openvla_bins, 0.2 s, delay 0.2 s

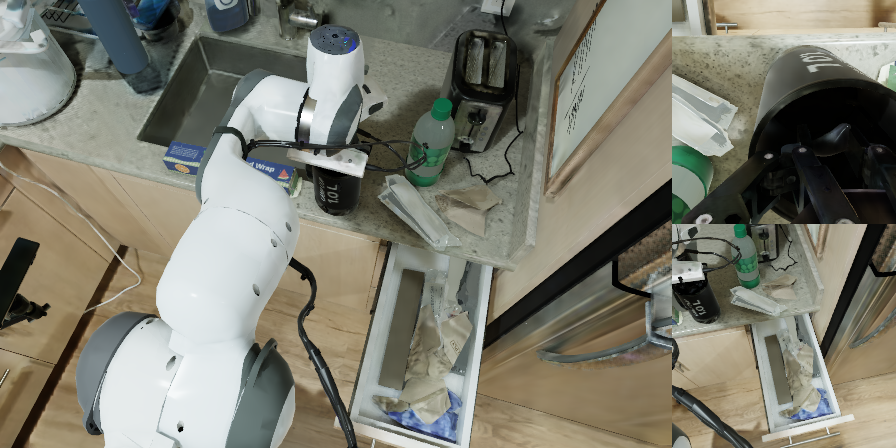R 4 -125 944, 2 39 92, -96 -26 13, 31. Camera 942, 0 -44 -90

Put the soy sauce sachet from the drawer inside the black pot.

128 128 129 128 128 128 1
